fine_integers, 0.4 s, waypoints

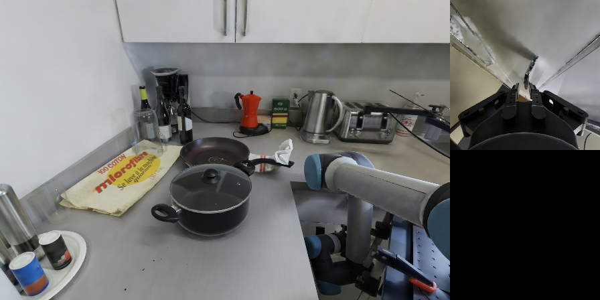R 246 -350 152, -45 -84 -30, 27 -45 85, 24. Camera 276 529 921, 55 -70 -45, -79 -62 0
24618,-35040,15204,19312,-251,-6450,2413

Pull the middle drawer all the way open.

25122,-35777,15275,19292,-291,-6456,2408
